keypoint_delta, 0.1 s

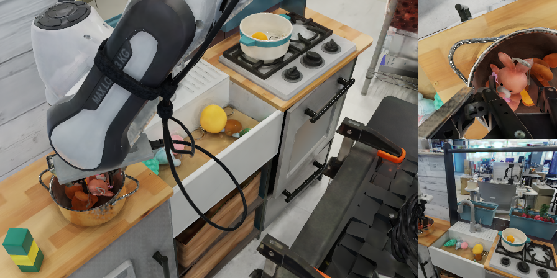R -196 618 483, -5 100 5, -91 -2 -42, 41. Camera 823, 0 72 69, 100 0 0

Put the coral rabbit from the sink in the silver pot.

R501498500500500499500500499
